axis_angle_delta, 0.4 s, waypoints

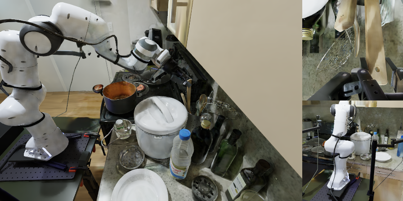R 771 107 281, 71 -52 -47, 59 80 0, 27. Camera 556 -519 639, 2 80 -59, 100 -2 0

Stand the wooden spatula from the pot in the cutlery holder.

position: 1.2 0.0 -2.4; rotation: 0.97 -0.09 -0.22 2.7; gripper: 0.0
